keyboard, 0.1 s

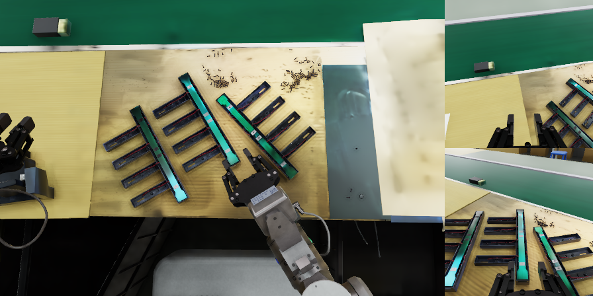R -8 562 83, -47 34 81, 87 0 50, 33. L -310 412 115, 15 56 81, 99 -2 -17, 28. Camera 612, -6 98 19, 100 6 0

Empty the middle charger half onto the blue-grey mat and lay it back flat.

R> a2 f6 w2 z6
